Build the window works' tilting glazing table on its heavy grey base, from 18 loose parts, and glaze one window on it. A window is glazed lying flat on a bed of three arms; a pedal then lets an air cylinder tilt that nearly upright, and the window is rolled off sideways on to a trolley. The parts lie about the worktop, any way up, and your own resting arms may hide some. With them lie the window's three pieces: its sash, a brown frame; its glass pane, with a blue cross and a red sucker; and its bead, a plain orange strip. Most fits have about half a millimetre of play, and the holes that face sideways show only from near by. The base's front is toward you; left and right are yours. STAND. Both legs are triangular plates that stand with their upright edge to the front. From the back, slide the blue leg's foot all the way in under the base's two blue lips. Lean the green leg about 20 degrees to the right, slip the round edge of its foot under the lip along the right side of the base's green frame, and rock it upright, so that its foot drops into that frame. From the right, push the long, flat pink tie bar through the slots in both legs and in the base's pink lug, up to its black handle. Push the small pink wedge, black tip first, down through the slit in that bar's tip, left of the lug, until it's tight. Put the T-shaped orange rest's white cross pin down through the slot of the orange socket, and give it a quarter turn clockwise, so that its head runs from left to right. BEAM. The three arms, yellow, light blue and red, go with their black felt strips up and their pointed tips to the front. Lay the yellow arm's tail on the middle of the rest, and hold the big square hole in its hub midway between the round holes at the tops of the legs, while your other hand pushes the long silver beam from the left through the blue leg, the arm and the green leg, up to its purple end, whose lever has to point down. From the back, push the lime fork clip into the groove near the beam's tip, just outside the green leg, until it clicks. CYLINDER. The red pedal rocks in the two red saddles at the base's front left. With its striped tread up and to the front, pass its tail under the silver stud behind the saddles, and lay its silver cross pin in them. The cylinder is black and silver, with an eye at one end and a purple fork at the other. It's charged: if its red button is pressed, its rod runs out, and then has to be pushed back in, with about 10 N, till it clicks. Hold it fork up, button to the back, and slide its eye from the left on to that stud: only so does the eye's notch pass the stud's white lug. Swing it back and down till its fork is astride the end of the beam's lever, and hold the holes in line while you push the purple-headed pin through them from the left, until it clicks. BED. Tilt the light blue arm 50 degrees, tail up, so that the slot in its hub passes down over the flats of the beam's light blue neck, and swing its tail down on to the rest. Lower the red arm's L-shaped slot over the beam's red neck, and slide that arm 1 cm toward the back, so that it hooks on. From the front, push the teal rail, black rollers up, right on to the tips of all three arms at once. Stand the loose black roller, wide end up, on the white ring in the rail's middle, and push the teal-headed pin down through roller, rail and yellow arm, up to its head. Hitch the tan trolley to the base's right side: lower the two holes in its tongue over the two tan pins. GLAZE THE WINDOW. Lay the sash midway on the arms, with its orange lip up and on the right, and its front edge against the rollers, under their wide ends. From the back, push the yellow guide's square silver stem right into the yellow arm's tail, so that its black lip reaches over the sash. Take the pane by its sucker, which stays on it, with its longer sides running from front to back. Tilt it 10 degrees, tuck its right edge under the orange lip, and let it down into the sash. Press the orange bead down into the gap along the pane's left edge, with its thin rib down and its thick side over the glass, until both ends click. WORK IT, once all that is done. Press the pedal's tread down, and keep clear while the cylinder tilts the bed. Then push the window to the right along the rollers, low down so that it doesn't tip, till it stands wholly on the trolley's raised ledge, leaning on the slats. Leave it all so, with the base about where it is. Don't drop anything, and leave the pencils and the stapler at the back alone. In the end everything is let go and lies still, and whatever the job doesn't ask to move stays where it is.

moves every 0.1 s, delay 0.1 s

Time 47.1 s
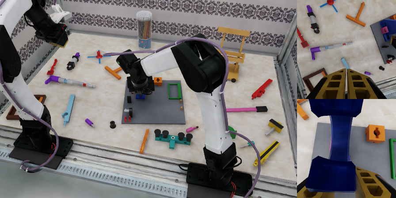C543 R486674452504581558600492504025 L417627461529592526588484456000

R491470523516505508500 L543507529494506485500
R491466518516505508500 L543509527494506486500
R490463513515504509500 L543510525494506486500
R489459506514503509500 L543512524493506486500
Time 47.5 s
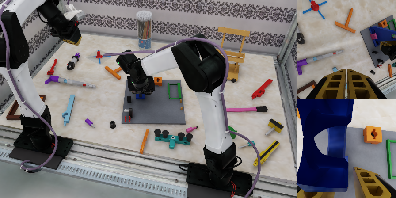C543 R487674452506580560599490503025 L428631470540590516583471453000

R490455501513503509500 L543514523493506487500
R492454500512503509500 L543514520492506487500
R495451504511504508500 L544516518492505487500
R499450507510504508500 L544517516491505487500
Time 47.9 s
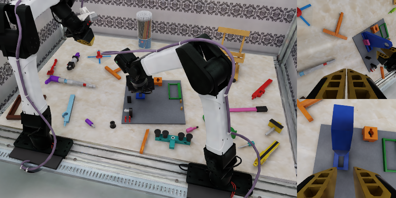C543 R487667448505579561599490504025 L438637477548587506578460452000

R499448511510504508500 L543518514491505488500
R501438515511504509500 L543520512491505488500
R504430519512504510500 L543522510490505489500
R507427520512504510500 L543522508490504489500
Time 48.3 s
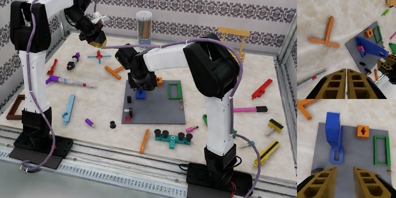C543 R490660445508580559599488504025 L449644482554584496573450452000

R513428521511503509500 L543524506490504489500
R516432521510502508500 L542526503489504489500
R515436519509500508500 L541525502489504490500
R517437519509499508500 L541526501489504490500
